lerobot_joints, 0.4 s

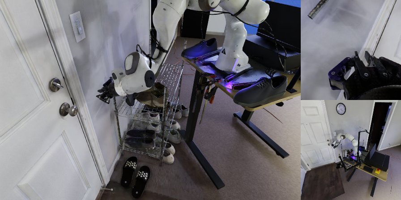R joints 3 61 6 -79 -100 133 101, 807 -31 27, 60 -64 -49, 44 77 -47, 27. Camera 827 752 570, -29 -73 -62, -93 37 0
{"j1.pos": 2.8, "j2.pos": 60.6, "j3.pos": 5.7, "j4.pos": -79.5, "j5.pos": -100.1, "j6.pos": 132.7, "j7.pos": 101.4, "grip.pos": 30}

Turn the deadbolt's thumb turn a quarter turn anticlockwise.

{"j1.pos": 12.1, "j2.pos": 61.6, "j3.pos": 1.3, "j4.pos": -72.6, "j5.pos": -116.5, "j6.pos": 125.5, "j7.pos": 110.0, "grip.pos": 30}
